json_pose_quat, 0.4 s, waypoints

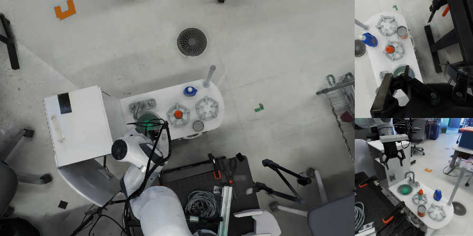R 471 110 325, -7 -33 -94, -98 21 0, 86. Camera 497 21 1503, 7 -1 -100, -19 -98 -1
{"arm": {"position": [0.471, 0.110, 0.325], "rotation": [0.132, 0.621, -0.765, 0.109], "gripper": 0.086}}

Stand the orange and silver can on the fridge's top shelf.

{"arm": {"position": [0.515, -0.004, 0.188], "rotation": [0.218, 0.622, -0.729, 0.185]}}
